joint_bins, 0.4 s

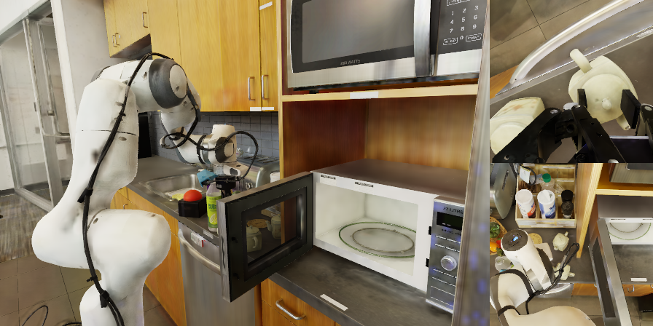R joints 32 15 -11 -116 4 131 57, 549 219 89, 0 0 -100, 61 79 0, 40. Camera -231 -559 504, 74 65 -19, 65 -76 -4

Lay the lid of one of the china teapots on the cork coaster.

128 128 128 127 128 129 129 1
